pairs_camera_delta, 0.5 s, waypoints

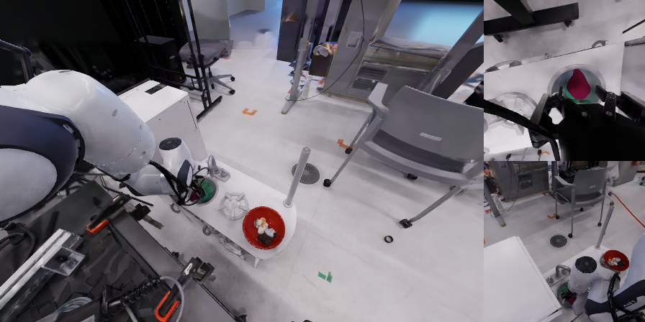R -216 147 794, 2 60 80, -73 -54 42, 79. Camera 719, -5 -63 -77

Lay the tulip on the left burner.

position x=+3 y=+6 z=+13 rotation rx=-0.4 ry=+2.3 rz=+0.4 grip=+1
